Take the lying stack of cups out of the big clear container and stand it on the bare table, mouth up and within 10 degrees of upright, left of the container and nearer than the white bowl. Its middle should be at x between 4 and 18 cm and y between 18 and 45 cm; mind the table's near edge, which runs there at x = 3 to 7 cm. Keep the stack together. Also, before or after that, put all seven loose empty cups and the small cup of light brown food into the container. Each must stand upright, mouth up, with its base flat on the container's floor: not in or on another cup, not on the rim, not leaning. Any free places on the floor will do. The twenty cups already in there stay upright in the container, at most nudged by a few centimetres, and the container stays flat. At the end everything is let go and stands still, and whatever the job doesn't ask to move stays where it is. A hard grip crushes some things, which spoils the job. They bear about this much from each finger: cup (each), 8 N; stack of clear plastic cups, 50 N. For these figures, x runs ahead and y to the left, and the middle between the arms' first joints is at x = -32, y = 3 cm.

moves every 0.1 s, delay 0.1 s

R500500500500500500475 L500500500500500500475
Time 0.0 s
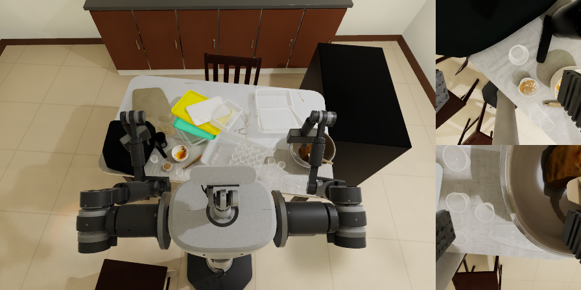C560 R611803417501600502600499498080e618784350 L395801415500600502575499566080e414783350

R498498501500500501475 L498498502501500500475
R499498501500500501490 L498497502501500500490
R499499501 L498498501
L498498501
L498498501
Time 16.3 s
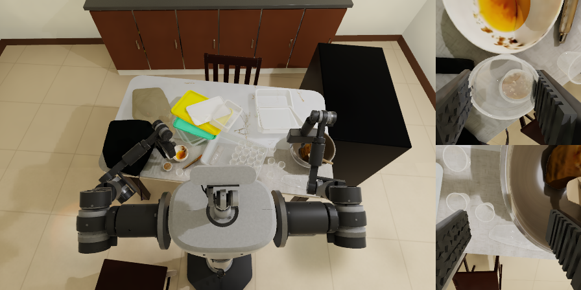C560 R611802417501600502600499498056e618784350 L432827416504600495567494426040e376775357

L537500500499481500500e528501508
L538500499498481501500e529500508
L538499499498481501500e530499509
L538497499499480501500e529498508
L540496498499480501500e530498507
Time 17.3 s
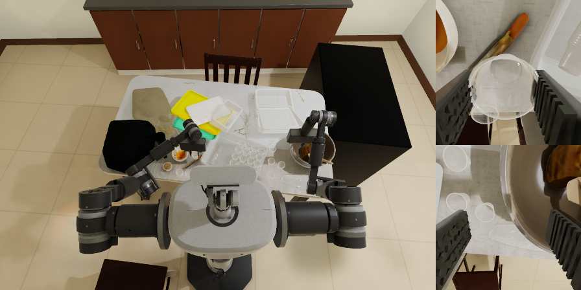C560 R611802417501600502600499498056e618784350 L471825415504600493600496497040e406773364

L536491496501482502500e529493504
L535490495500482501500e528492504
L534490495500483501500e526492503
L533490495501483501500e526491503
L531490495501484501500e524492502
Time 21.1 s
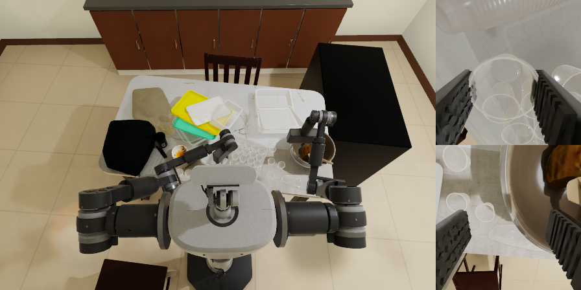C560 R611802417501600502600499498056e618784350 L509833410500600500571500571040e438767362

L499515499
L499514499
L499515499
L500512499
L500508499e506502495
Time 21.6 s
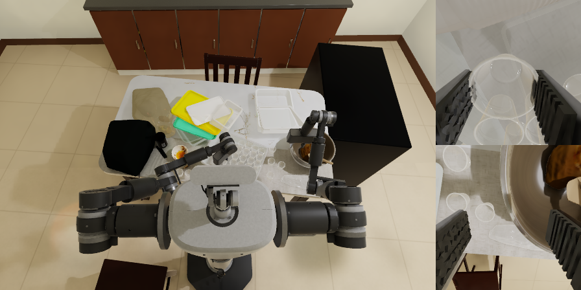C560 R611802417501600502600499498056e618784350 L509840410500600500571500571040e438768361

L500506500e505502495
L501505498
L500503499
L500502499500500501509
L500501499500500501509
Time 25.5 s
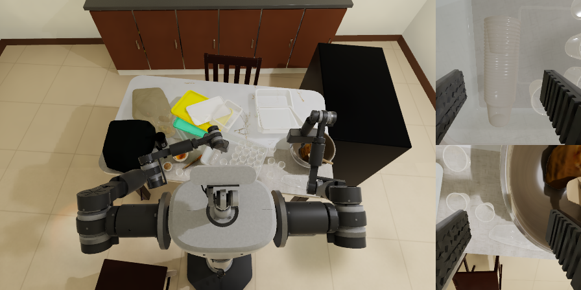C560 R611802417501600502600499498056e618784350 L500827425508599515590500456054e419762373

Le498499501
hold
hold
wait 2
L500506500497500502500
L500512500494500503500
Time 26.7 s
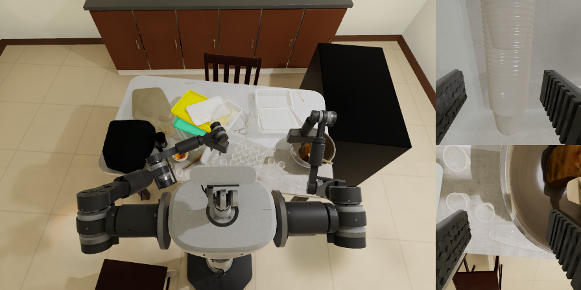C560 R611802417501600502600499498056e618784350 L498836425500600500589500454054e430761371

L502512501e511506491
L500514499e509509489
L502516495
L501515498
L500513499
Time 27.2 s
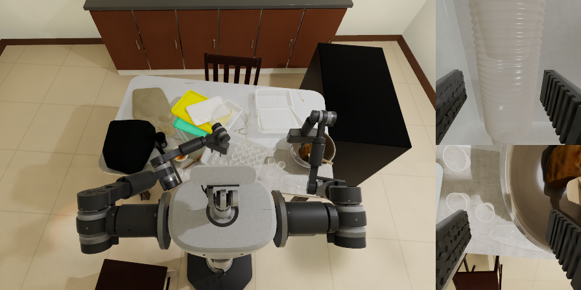C560 R611802417501600502600499498056e618784350 L499842425500600500589501454054e434761369

L500510499
L500509499
L500506500500500500484
L500502499500500500484
L500500500500500500493
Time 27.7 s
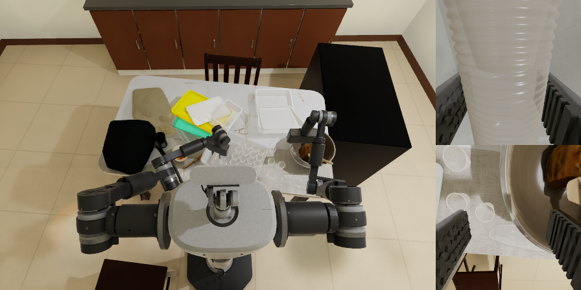C560 R611802417501600502600499498056e618784350 L499846425500600500589501454042e435761369

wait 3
L500498500500500500506
L500496500
L500492500
L500488500e500502498
L500486500e500502498
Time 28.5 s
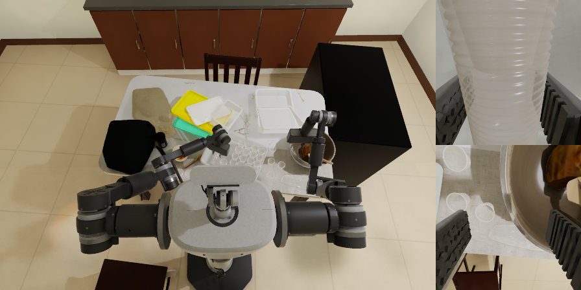C560 R611802417501600502600499498056e618784350 L499842426500600501589501454042e435761369

L502486499
L501486500
L500486501
L500490501
L501490502506501495500
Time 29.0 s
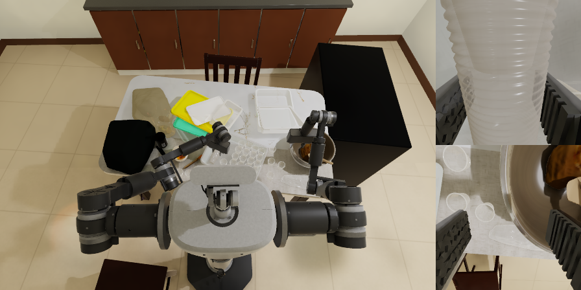C560 R611802417501600502600499498056e618784350 L500836425500600500588500453042e433763368

L501487502512503490500
L498489499513504488500
L495490498513504488500
L495490498513504489500
L495491498513503489500e473531469
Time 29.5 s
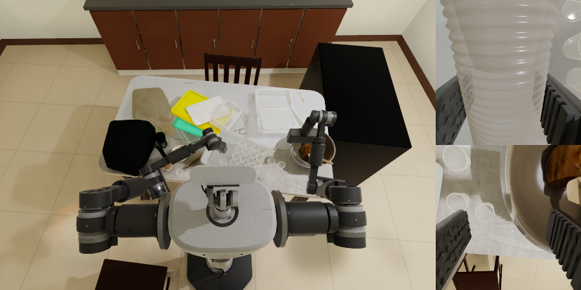C560 R611802417501600502600499498056e618784350 L500827426521595524585494447042e416776360

L495491498513503489500e478532464
L497492495512503488500
L496491496513504488500
L494491497513504489500e479523463
L493492496512503490500e484523459
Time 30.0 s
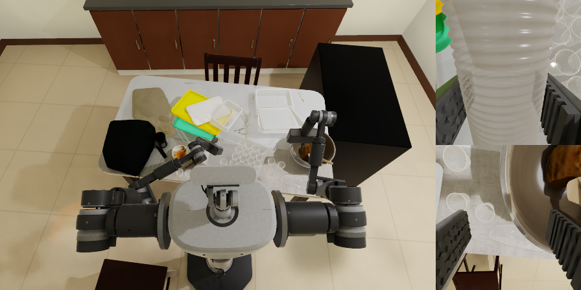C560 R611802417501600502600499498056e618784350 L499820427543578546579493439042e402788344

L495492495512503489500
L495492496513504489500
L493491497513503489500e480513465
L492491496512503489500e482511466
L493492496512503489500
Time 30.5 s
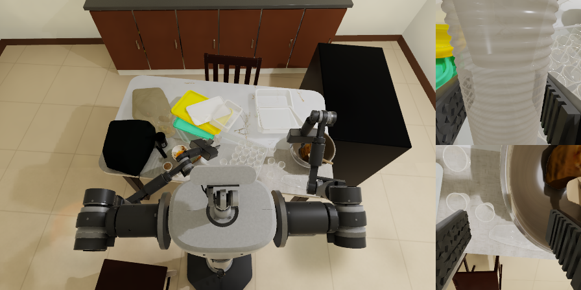C560 R611802417501600502600499498056e618784350 L498812426561552560573492432042e393796327

L495497498507502494500
L496504498
hold
hold
hold
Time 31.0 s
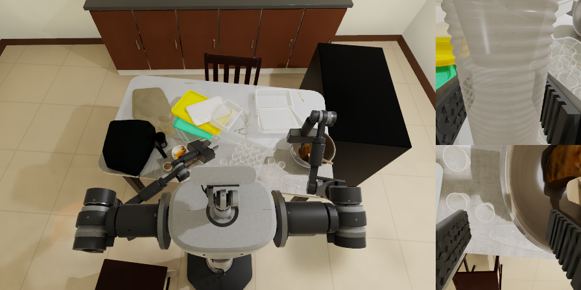C560 R611802417501600502600499498056e618784350 L496812425565545561571493430042e389798319

hold
L499499501500499499500e501501496
L494497502501498496500e504504486
L487494504503495491500e507508472
L475494506505492488500e510510457
L461497506506489487500e513510446
L443502504506484487500e515507436
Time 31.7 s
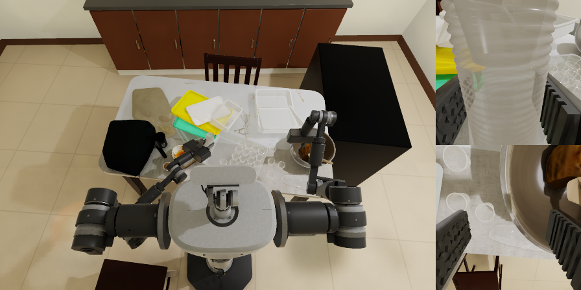C560 R611802417501600502600499498056e618784350 L488809429564531570576488436042e392800308

L427508499508481489500e517503429
L412513491509478493500e518498426
L401517480508476496500e519492425
L397519468508477500500e519486428
L401519457507478504500e518482433
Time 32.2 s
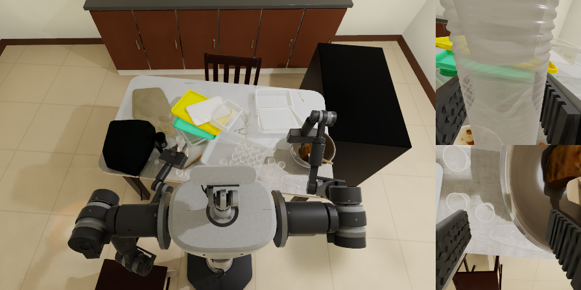C560 R611802417501600502600499498056e618784350 L439812423533506594594488468042e401799271

L409516452505479507500e518479441
L425513454504483508500e515480452
L445507462503488506500e511484466
L467505475501493504500e507489479
L488503489500497502500e503495491
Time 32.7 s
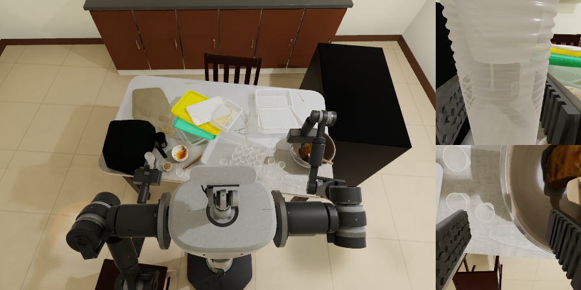C560 R611802417501600502600499498056e618784350 L405816403506500600600500494042e408791249

L497502497
hold
hold
hold
L499506500
L500512500
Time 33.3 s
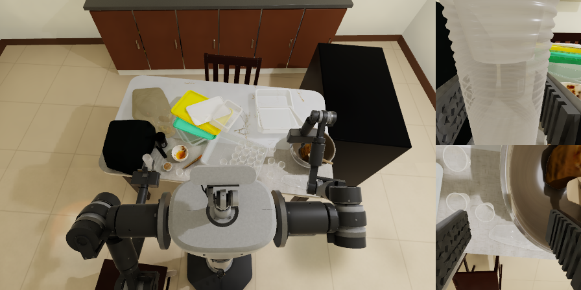C560 R611802417501600502600499498056e618784350 L404817402505500600600501495042e408790247

L500515500
L500514500
L500514500
L500514500
L500514500
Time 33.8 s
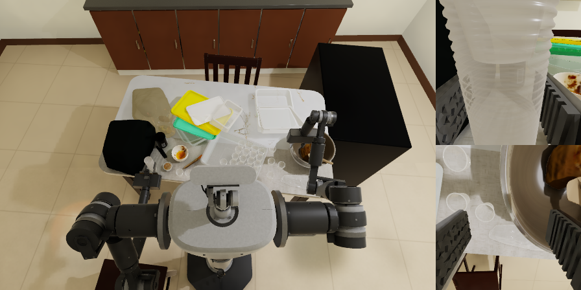C560 R611802417501600502600499498056e618784350 L404825402505500600600500495042e408791249

L499514500
L499510500
L500507501
L500507501
L500506500
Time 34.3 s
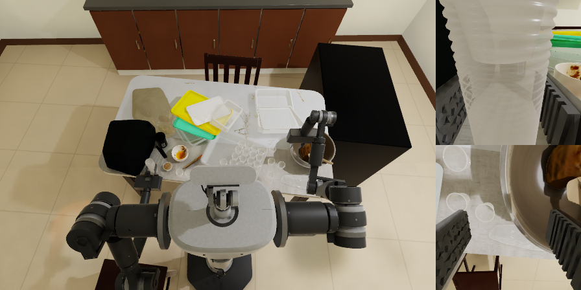C560 R611802417501600502600499498056e618784350 L404830402505500600600500495042e408792251

L500504500
L500503500
L499503500
L499502500500500500524
L500501500499500500524
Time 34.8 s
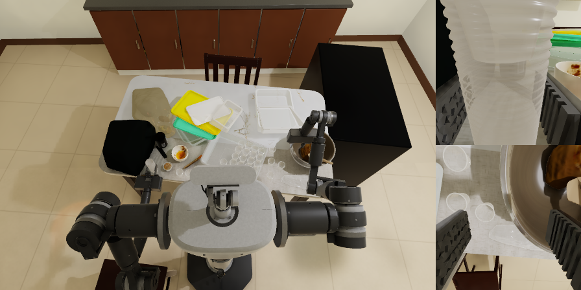C560 R611802417501600502600499498056e618784350 L404831402505499600600500495049e407792252

L500500500500500500510
hold
hold
hold
L500497495
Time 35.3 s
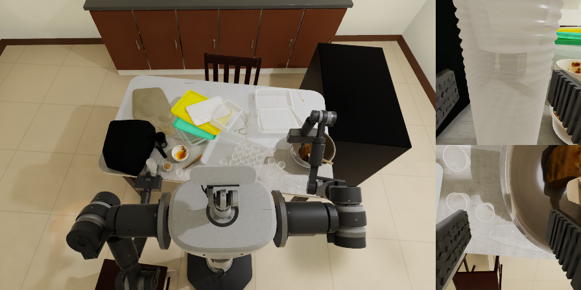C560 R611802417501600502600499498056e618784350 L404831402505500600600500495066e407792251

L499494490
L499494487
L499494487
L499492489
L499490490
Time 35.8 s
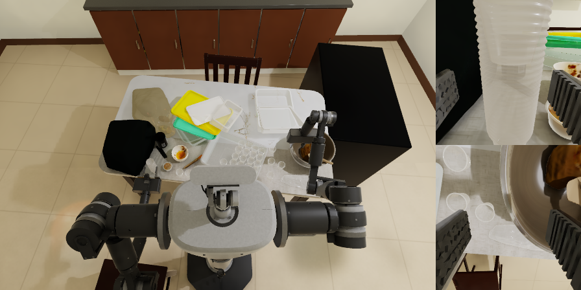C560 R611802417501600502600499498056e618784350 L403827397505499600600501495066e407790246

L500489491501500500500
L500488491
L499489491502500499500
L499490492
L500490495
